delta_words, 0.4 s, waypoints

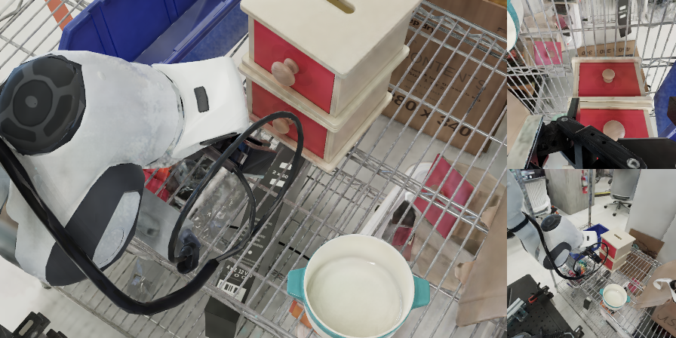R -25 737 455, 35 82 45, -80 0 61, 89. Camera 910, 0 88 48, 100 0 0

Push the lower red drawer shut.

done
